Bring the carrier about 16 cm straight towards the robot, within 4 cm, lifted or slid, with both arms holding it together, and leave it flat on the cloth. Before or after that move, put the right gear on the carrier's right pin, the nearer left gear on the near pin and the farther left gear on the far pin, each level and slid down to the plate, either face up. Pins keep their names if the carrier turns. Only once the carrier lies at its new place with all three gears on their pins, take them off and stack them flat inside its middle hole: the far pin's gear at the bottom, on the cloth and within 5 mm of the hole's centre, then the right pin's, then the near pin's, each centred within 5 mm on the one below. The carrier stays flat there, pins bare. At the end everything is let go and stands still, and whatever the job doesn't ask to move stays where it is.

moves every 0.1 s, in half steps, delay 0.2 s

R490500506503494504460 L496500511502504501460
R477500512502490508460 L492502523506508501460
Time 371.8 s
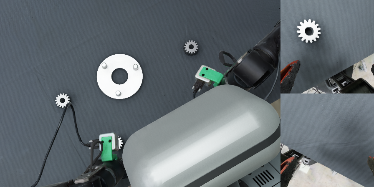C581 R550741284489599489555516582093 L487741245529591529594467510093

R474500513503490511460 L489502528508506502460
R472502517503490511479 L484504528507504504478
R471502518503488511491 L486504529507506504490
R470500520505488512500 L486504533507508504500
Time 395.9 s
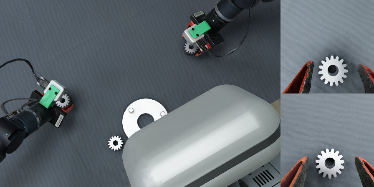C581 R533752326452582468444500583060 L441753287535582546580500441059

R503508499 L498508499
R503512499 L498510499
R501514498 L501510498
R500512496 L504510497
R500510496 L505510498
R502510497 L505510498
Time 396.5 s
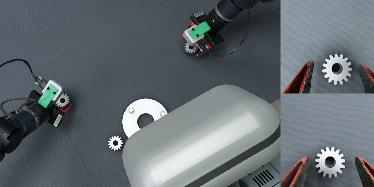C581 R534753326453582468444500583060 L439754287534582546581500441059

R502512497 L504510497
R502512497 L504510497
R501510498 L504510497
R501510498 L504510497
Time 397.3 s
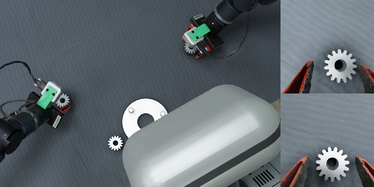C581 R534756326453582467444500583060 L438756287533582546581500442059

R502510497 L507510499
R501508498 L507508499
R501506498 L508506498
R501504498 L507504499
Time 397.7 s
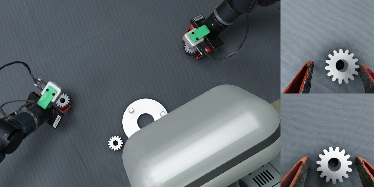C581 R534757325453582467444500583060 L438757287533582546581500442059

L507502499
L507502499
L507502499
L507502499
L504502500
hold
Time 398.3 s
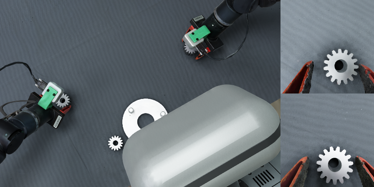C581 R534758325453582468444500583060 L438757287533582546581500441059

hold
hold
hold
L500500500500500500468
L500500500500500500468
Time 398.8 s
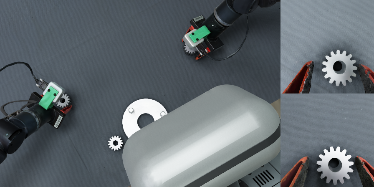C581 R534758325453582468444500583060 L439758287534582546581500441059

L500500500500500500481
L498500499500500500487
L500500500500500500487
L498500499500498500487
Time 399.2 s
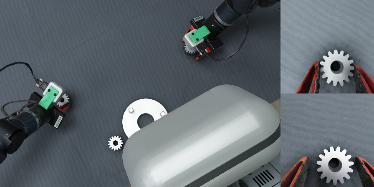C581 R534758325453582468444500583060 L439758287534582546581500441042

L505482498
L513464498
L538454494
L552448497
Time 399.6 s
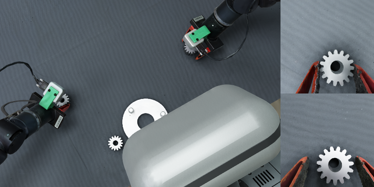C581 R534758325453582468444500583060 L440757286534583545581499442042

L539464499
L544470499
L555472496
L570466493
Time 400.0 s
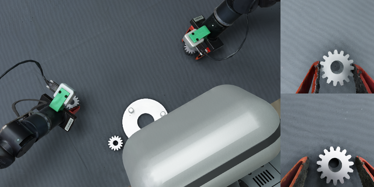C581 R534758325453582468444500583060 L447751284533583545582499442042

L579474494504506497490
L580482492
L579486489
L585486488
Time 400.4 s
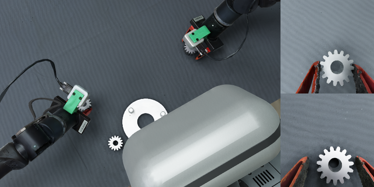C581 R534758325453582468444500583060 L458747282532583546582500443042

L586486489
L585486488
L558490494
L548494497
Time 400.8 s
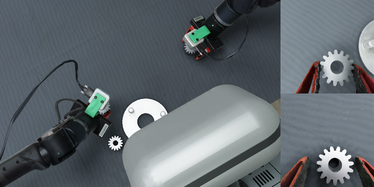C581 R534758325453582468444500583060 L472746279532583546582500443042

L542496498
L549494495
L546494496
L536494497
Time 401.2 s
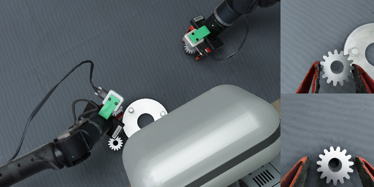C581 R534758325453582468444500583060 L479746279532583546582500442042

L530494500
L521494500
L517498503
L514502503
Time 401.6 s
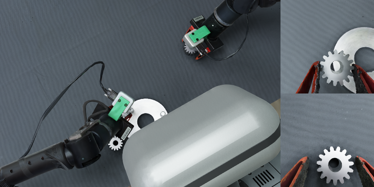C581 R534758325453582468444500583060 L485746278533583545581500442042

L513506505
L509506505
L507502504
L507500504
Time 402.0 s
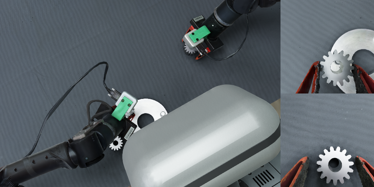C581 R534758325453582468444500583060 L487748278533583545581499442042

L507498504
L507496504
L504494505
L504494505
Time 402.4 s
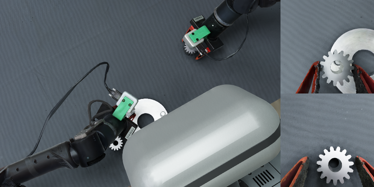C581 R534758325453582468444500583060 L487749278533583545581499442042

L503494504
L503494504
L503494504
L503496504
L502496501
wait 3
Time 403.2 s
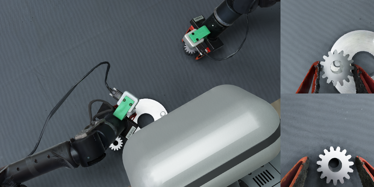C581 R534758325453582468444500583060 L488748278534582546581499441042

hold
L504502500
L510504499
L510506499
L509508496
L502510497
